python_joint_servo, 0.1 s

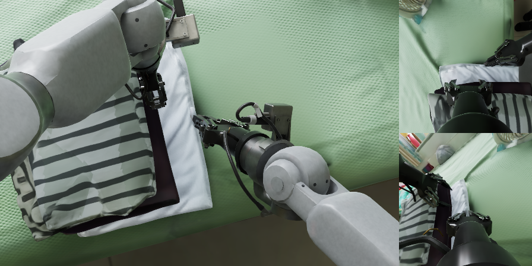R joints -54 67 -6 79 66 -19 14, 530 -64 37, 65 40 -65, 2 -86 -51, 10. L joints -19 -91 104 -44 -59 28 35, 601 0 73, 12 -7 -99, -99 -4 -12, 88. Camera 126 12 1168, 31 -6 -95, -20 -98 0
right.servo_j([-0.938, 1.169, -0.102, 1.387, 1.151, -0.336, 0.238])
right.gripper.move(0.010)
left.servo_j([-0.325, -1.595, 1.814, -0.759, -1.037, 0.489, 0.614])
left.gripper.move(0.088)

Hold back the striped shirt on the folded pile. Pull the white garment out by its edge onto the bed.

right.servo_j([-0.927, 1.134, -0.072, 1.369, 1.159, -0.334, 0.227])
right.gripper.move(0.000)
